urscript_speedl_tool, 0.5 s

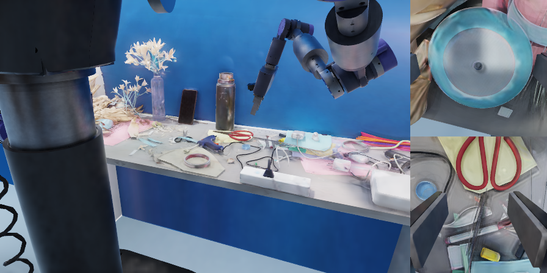R 195 290 1033, -22 96 17, 37 -8 92, 46. L -531 386 1060, -9 99 9, 98 11 -16, 89. Camera 426, 0 36 93, 100 0 0

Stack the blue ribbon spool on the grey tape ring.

speedl(in_tool([0.000, 0.000, 0.000, 0.00, 0.00, 0.00]), a=5) # right
rq_move(127) # right
speedl(in_tool([0.001, 0.000, 0.010, -0.19, 0.01, -0.02]), a=5) # left
rq_move(56) # left
